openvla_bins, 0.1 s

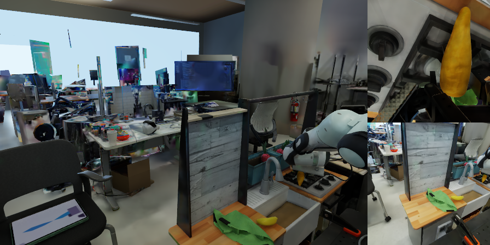R 666 298 1175, 18 76 63, -89 -14 43, 46. Camera 636, 0 -97 -25

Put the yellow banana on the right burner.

127 126 127 128 128 128 138
